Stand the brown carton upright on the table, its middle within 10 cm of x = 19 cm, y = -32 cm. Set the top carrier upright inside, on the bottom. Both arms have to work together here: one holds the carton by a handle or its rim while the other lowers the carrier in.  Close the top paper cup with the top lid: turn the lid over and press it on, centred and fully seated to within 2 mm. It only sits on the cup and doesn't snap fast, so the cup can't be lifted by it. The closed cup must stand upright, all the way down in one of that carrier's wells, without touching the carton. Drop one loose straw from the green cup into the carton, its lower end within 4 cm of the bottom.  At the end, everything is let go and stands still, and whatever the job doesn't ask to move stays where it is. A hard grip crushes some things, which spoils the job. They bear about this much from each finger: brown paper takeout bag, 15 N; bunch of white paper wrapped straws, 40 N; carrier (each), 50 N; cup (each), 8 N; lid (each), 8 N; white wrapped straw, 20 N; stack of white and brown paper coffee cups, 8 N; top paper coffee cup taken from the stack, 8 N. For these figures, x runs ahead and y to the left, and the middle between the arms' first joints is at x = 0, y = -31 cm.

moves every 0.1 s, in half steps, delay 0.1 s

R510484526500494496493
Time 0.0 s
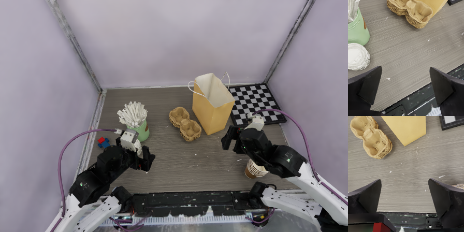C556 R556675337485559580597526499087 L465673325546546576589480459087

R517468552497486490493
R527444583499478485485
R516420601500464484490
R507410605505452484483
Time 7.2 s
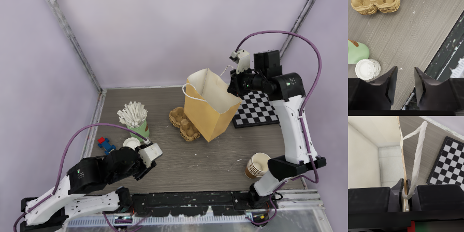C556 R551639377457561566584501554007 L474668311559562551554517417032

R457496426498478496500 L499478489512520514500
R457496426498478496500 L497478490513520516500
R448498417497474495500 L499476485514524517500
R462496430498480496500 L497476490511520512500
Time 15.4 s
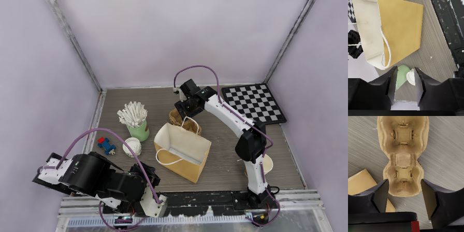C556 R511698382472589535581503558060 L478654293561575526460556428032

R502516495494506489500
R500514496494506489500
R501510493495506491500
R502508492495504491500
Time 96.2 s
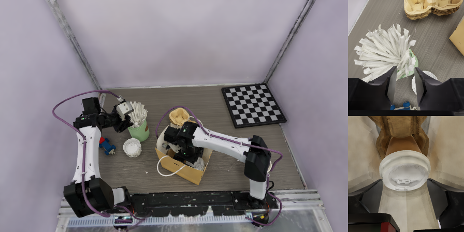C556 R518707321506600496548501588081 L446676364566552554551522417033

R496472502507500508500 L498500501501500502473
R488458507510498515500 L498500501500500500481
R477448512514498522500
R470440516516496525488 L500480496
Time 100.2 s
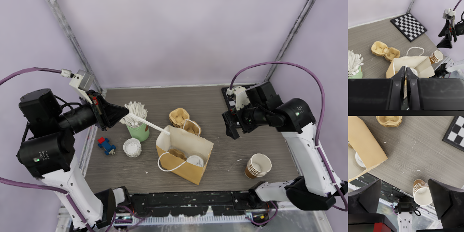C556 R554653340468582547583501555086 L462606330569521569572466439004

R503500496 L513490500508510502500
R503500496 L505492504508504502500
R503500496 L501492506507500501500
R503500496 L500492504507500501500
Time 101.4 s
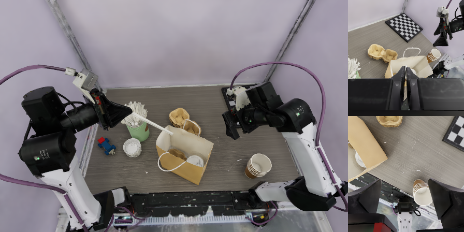C556 R554653339468582547583501555086 L464605330573519566568468434004

hold
hold
hold
hold
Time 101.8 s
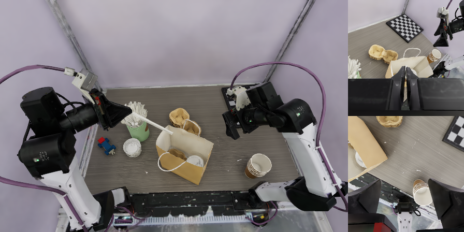C556 R554653339468582547583501555086 L464605329572518566568469434004

hold
hold
hold
L519520510497508511500
L539540522495514523500
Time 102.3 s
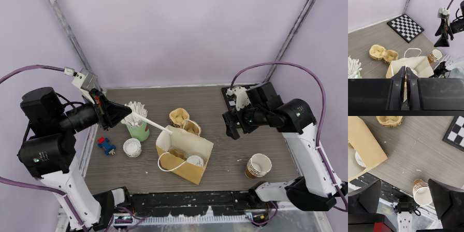C556 R555653339468582547583501555086 L464605330572519567569469434004

L557556528494518535500
L552566545496512543500
L531558552501500538500
L528560546503496539500
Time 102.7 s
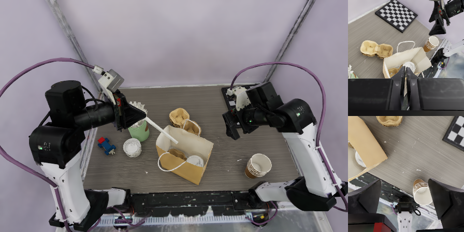C556 R555653339468582547583501555086 L475610328579528554560474424004

L534562536506498540500
L536556524507502537500
L536570533501502536500
L531584549496498534500
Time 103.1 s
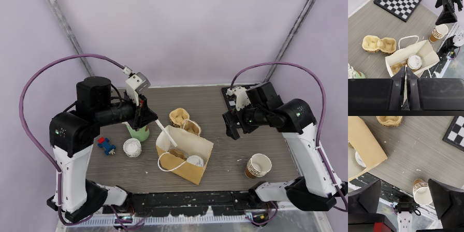C556 R555653339468582547583501555086 L483618331577541549559485421003

L533594552493498533500
L530568543497500524500
L529564541502500520500
L527566537502498517500
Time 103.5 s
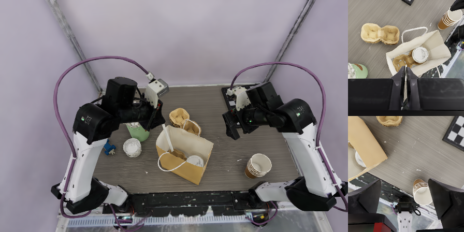C556 R555653339468582547583501555086 L489632336569557545560490421003

L532580537501500518500
L523556529502500512500
L510552522507496505500
L501558515509494500500
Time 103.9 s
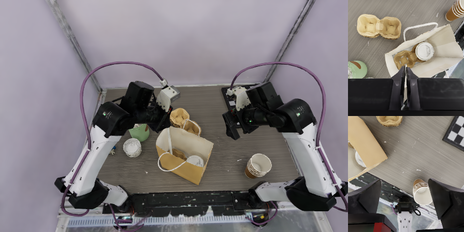C556 R555653339468582547583501555086 L493644339563565542561492421003

L500578509508494498500
L499568507510492497500
L504548511512492493500
L507536512511492492500
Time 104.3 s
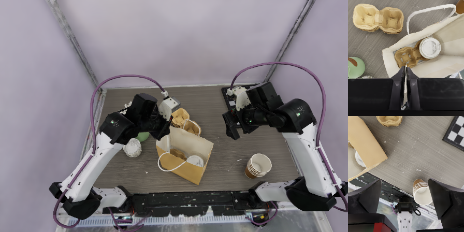C556 R555653339468582547583501555086 L492657338560568543563494422003

L507528512510492492500
L504524511508492493500
L503520510508494493500
L502520508506494494500
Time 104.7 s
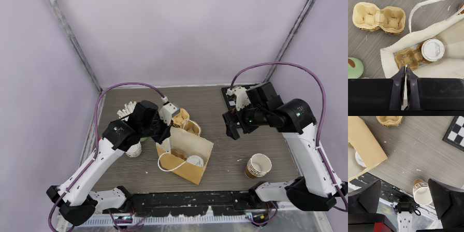C556 R555653339468582547583501555086 L492662339559566546565495424003

L501518506504494495500
L503516505505494497500
L502518504505496497500
L499522503504496498500
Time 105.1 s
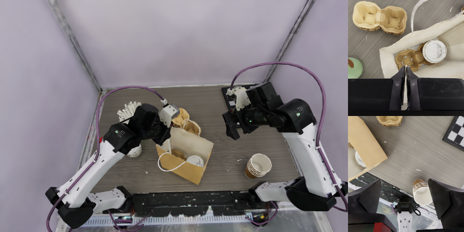C556 R555653339468582547583501555086 L492665339559565548566495425003

L499516503
L500508504
L501504506
L500504504
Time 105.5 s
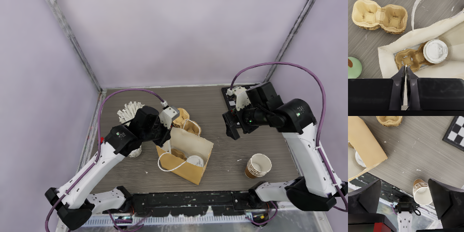C556 R555653339468582547583501555086 L492667339559565549567495426003

L500506504
L499504503
hold
hold
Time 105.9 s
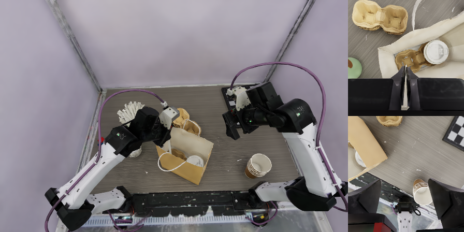C556 R555653339468582547583501555086 L492668339559564549567495426003

hold
hold
hold
hold
L500502500500500500519
